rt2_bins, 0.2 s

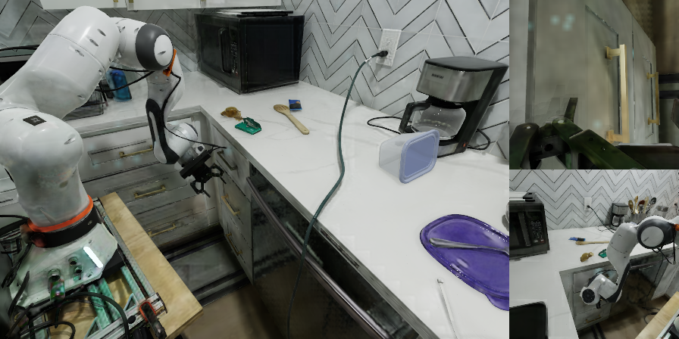R 503 158 -302, 33 -53 -78, -83 22 -51, 88. Camera 37 -609 404, 55 62 -56, 74 -67 -1

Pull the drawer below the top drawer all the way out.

0 131 124 115 125 132 132 1
